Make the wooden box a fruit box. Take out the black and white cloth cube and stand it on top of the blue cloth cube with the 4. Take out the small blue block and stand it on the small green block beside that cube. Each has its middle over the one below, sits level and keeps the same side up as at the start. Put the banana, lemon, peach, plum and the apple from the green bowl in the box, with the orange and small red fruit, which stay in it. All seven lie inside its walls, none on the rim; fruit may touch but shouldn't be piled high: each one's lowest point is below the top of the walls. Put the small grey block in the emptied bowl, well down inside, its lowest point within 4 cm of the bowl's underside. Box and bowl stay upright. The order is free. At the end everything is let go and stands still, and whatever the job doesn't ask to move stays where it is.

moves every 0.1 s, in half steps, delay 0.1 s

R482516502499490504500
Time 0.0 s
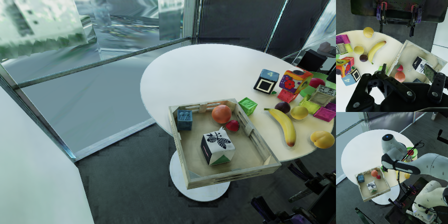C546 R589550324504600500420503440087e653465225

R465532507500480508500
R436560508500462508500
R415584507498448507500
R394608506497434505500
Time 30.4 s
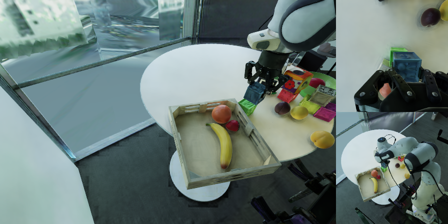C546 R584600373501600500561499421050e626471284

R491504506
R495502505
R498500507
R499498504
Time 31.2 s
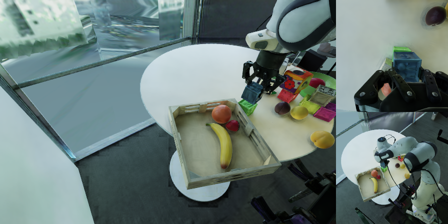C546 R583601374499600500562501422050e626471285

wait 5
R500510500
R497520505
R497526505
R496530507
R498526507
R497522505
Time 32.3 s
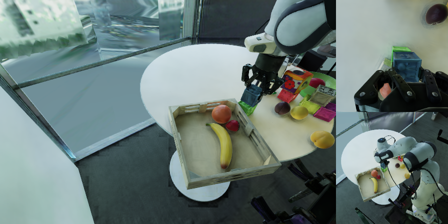C546 R583604374500600499562499422050e626472287

R500514506
R500508506
R500506506
R500504506
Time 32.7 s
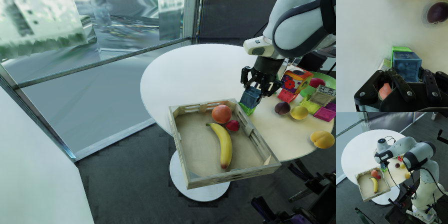C546 R583606373500600498562499422050e626473288

R500504506
R501504506
R502504501501500498514
R502502501501500498514
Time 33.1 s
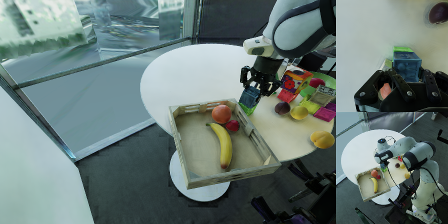C546 R582606374499600499562500422050e626473288

R504500501501500498514
R502500500501500498510
hold
hold
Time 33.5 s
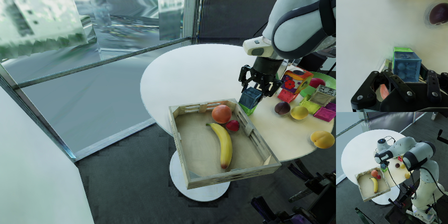C546 R582606374499600500563500422064e626473288

hold
hold
hold
hold
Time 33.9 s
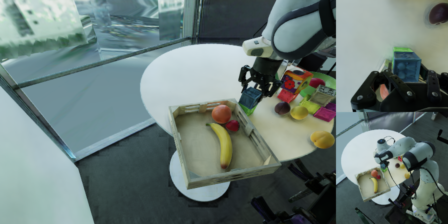C546 R583607374500600500562500422065e625473288

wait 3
R505470495
R508442490500502500500
R530418488500512500500
R554404484498522500500
R592428489496540501500
R620460492495554503500
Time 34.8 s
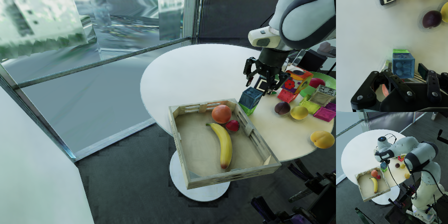C546 R586598376501600502557501418065e627470283

R643502493495566503511
R651532493493572504511
R632550491495566505509
R612558494498560507500
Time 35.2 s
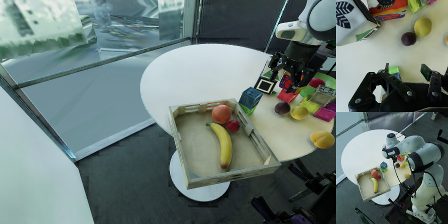C546 R609597377503600501529500404076e632468280

R568564491498542507500
R536568489498528507500
R508550492500516506500
R493530498500508506500
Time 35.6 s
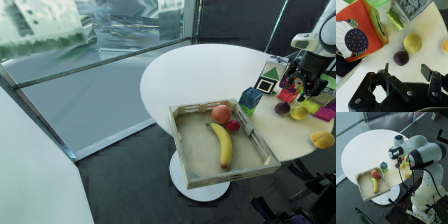C546 R622606375503600500509500400076e634469282

R490512501500506506500
R490502502500504506500
R490500502500504506500
R490500502500504506500
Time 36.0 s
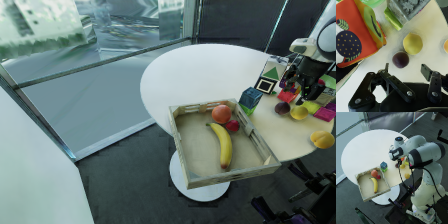C546 R623608374502600500507500400076e634469284

R492500502
R494500501
R497502503
hold
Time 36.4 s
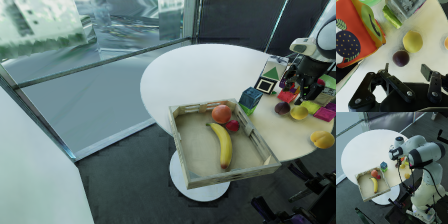C546 R621608374500600500504500400076e634469284

hold
hold
hold
hold
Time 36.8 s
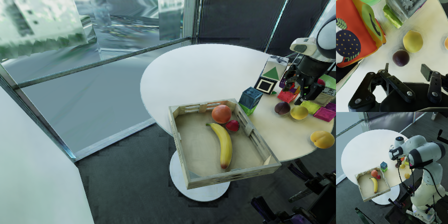C546 R622608374500600500505500400076e634469284

hold
hold
hold
hold
hold
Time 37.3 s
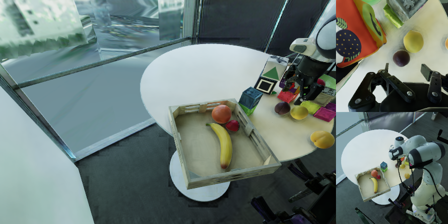C546 R621608375500600500505500400076e634470284

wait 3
R499528504
R499556511
R498574509
R500584508
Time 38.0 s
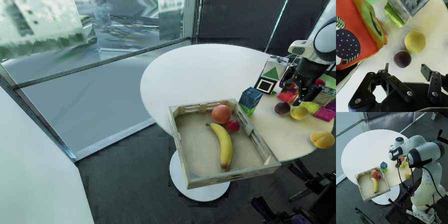C546 R621612375499600500505500400076e634471287

R501572504
R501558504
R502538500
R503526497
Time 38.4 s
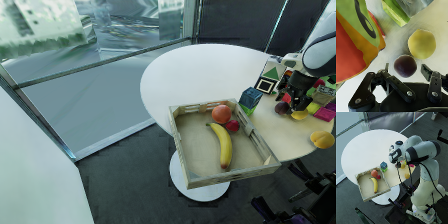C546 R621623375499600499505500400076e634475294

R503512497
R503504497
R503500497
R503498497
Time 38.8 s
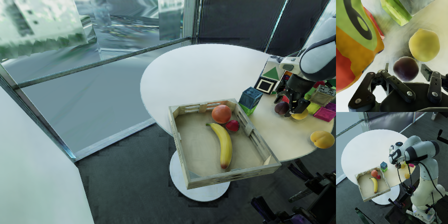C546 R621625375499600499505500400076e633477296

R503498497
R503498497
R503498497501498498460
R503498497500498498460
R503498495500498498460
R503498495500498498460
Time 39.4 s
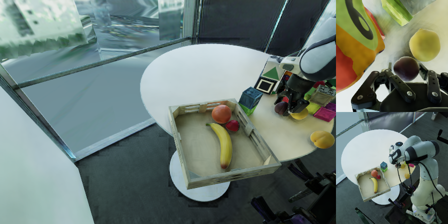C546 R621625375499600500505500400060e633477296

R503498495500498498460
R503498495500498498460
R503498495500500498460
R503498495
